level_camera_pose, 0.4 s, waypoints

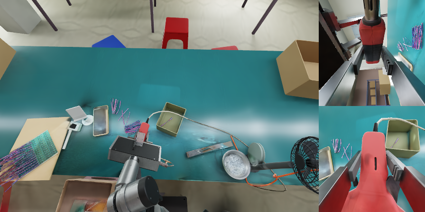R -74 575 150, 5 71 70, 97 14 -22, 36. L -96 580 55, -16 -5 99, -14 99 3, 28. Camera 767, -1 90 43, 100 1 0
R481644288505571570597514478036 L476645264484495599486599503028

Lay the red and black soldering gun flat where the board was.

R479643289497574567594525477024 L474643265485497599473596499015
